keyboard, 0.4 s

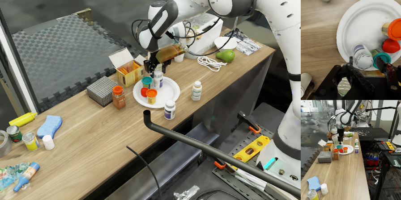R 31 832 1014, 0 100 0, -84 0 -54, 54. Camera 912, 0 70 71, 100 0 0

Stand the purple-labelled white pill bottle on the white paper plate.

> r11 s1 x1
